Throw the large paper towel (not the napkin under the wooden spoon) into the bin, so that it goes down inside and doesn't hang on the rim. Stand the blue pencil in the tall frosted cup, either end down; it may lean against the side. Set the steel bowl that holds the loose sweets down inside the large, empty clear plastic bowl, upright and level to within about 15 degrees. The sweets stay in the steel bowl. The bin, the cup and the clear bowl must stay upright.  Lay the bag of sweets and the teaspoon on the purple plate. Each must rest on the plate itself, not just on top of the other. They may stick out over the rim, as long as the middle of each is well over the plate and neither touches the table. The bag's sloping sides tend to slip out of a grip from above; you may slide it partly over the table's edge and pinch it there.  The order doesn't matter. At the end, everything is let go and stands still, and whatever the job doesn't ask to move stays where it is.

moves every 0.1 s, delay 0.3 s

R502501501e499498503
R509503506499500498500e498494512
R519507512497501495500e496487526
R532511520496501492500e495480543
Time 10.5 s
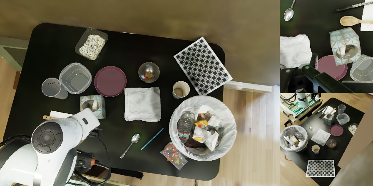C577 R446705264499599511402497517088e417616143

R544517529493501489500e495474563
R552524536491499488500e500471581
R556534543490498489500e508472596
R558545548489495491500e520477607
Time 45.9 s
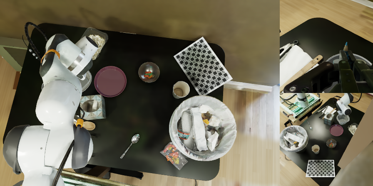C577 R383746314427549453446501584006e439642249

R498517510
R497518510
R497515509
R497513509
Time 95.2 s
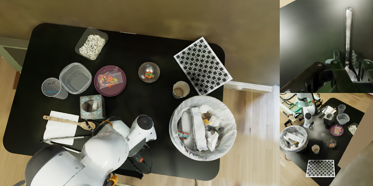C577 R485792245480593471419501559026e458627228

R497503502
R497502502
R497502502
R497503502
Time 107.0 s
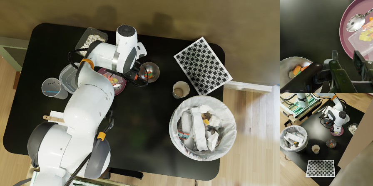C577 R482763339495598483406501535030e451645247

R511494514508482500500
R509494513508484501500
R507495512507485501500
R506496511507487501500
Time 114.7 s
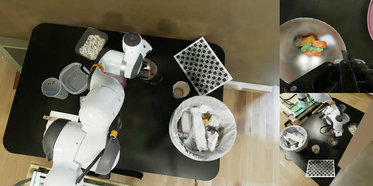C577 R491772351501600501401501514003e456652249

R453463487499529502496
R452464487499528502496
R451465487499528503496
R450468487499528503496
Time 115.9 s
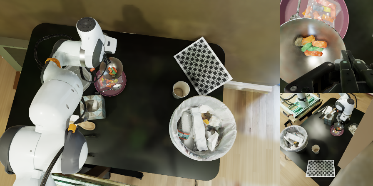C577 R450755356502600501443501582003e435639248

R450486487499523503496
R451487487499522503496
R455487488499520503496
R465487488499516502496
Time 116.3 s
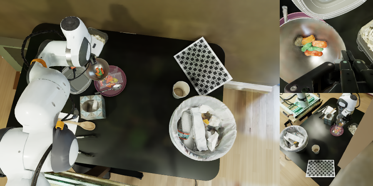C577 R436755357502600501464500593003e429638248

R471487488499514502496
R476488488499512503496
R478488489499511503496
R481488489499509503496
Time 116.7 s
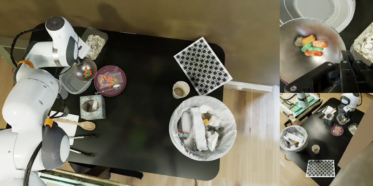C577 R423755357502600500482500598003e424638248

R483489489499508503496
R485489490499506503496
R486489490499506503496
R486489490499506503496
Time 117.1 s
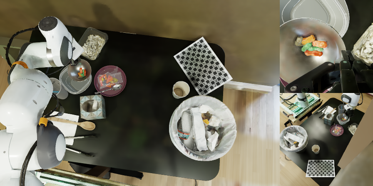C577 R418755357503600501492500600003e421638248

R486489491499506503496
R486490491499505504496
R489490491499503504496
R492490491499502503496
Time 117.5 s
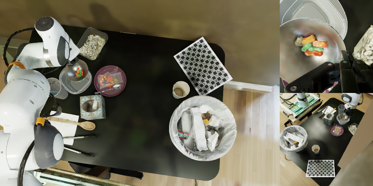C577 R415755357503600501498500600003e420638248

R494490491499502503496
R495490491499502503496
R495490491499501503496
R495490491499501503496
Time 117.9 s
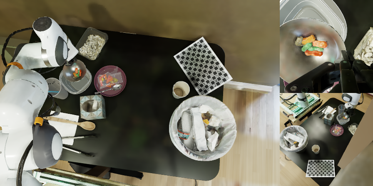C577 R413755356503600501500499600003e419638248

R496490491499500503496
R497490491
R498492492
R499494493
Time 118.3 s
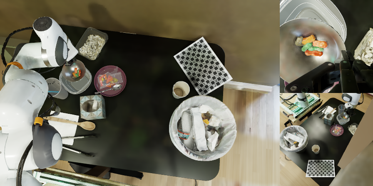C577 R412755356501600501502499600003e419638248

R500498496
hold
R500502500
R500502502
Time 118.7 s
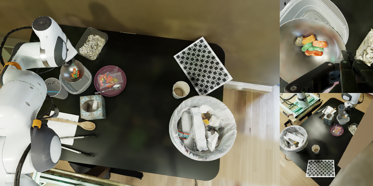C577 R412752354500600500502500600003e419636246

R500501503
R500501503
R500501503
R500501503
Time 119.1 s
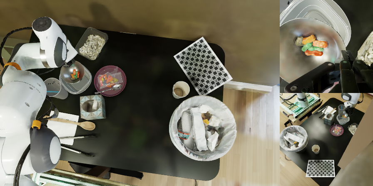C577 R412752354500600499501501600003e419635246

R500501503
R500501503
R500501503
R497516502500501500496
R495530501
R493541500501502500496
R492549501
R492548500502502500496
R493543500502503500496
R494534500502503500496
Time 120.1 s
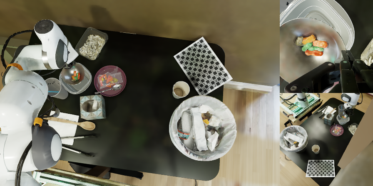C577 R411759353500600498500502600003e419638248

R495524501502503499496
R496518502502503499496
R496515503502503499496
R496514503502503499496
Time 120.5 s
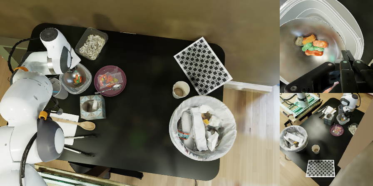C577 R410771352499600498500502600003e419643251

R496514504502503499496
R497514504502503499496
R497514505502503499496
R497514505502502499496
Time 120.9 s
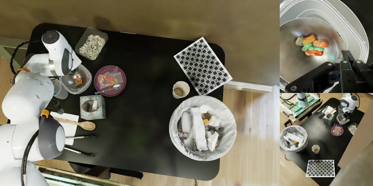C577 R410775351499600498500502600003e418645253

R497512506502502499496
R497509506503502499496
R497506507503502499496
R497504506502502499496
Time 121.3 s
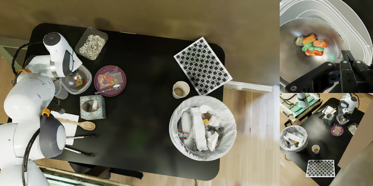C577 R410778351499600498501502600003e418646253

R497503505502502499496
R497503505502502499496
R497503505
R498503503
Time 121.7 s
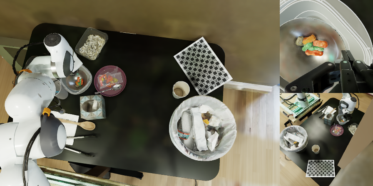C577 R409779351499600498501502600003e418647254

R500502502
R501501501
R502500501
R502500501
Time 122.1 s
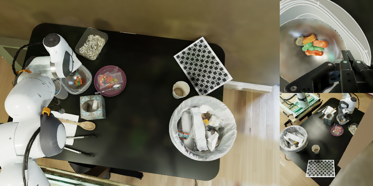C577 R408780352499600500502500600003e418648254

R502501500
hold
hold
hold
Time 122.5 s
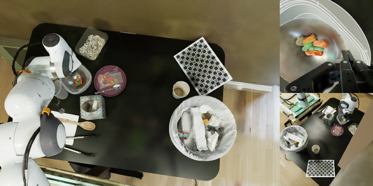C577 R408780352500600500503500600003e418648254

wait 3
R501500500500500500514
R501500500500500500508
R501500500500500500506
R500499500
R500480500
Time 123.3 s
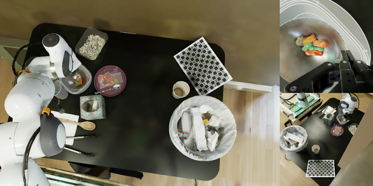C577 R409780352500600500502500600009e418648254

R499462499
R500440498
R500423494
R500415490497500500540
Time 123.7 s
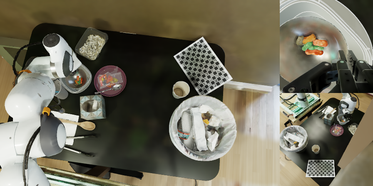C577 R409779353500600501502499600010e418647254

R500414487497500500540
R500434485497501500540
R500454485497501500536
R500477484496500500527
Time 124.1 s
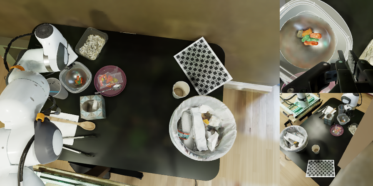C577 R409761356500600503502497600018e418640249

R500491484496500500517
R500497485496500500507
R500497486497500500500
R499497487497500500500
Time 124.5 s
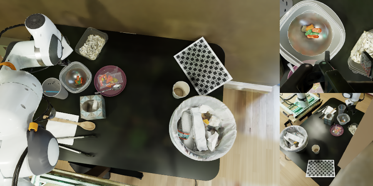C577 R409746356500600503502497600056e419634244

R499496487
R499495489
R499494491
R499495494
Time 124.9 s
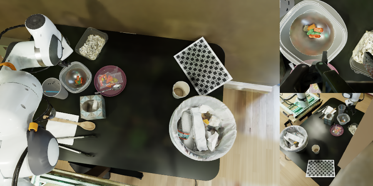C577 R409747355500600502502498600060e419633244

R498497496
R499499498
hold
R500502501
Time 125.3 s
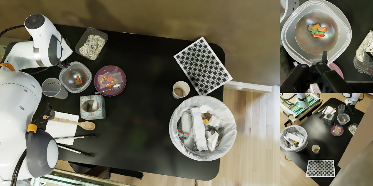C577 R409746353501600500502500600060e419632243

R501502502
R501501503
R500501503
R500501503
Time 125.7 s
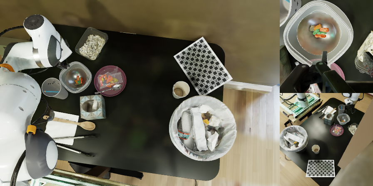C577 R409746352500600500502500600060e419632243

R500501503
R500501503
R500501503
R499501503
R499501503
R499501503
R500501503
R500501503
R500501503
R500501502
R500501502
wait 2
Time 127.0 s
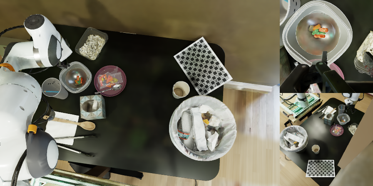C577 R409746352500600500502500600060e419632243

done
